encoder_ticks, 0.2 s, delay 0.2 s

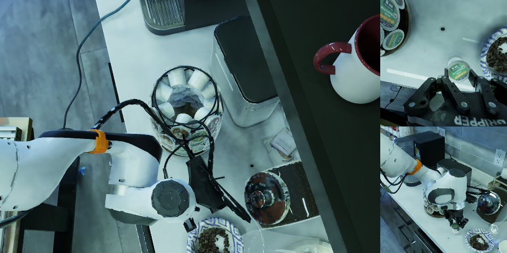R joints 9 19 -10 -117 9 140 145, 608 1 71, 5 5 -100, 45 -89 -2, 47. Camera 628 -86 1157, 0 27 -96, 100 0 0
2151,2267,1935,715,2149,3636,3700,47

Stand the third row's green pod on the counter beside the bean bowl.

2151,2297,1926,737,2130,3623,3702,37
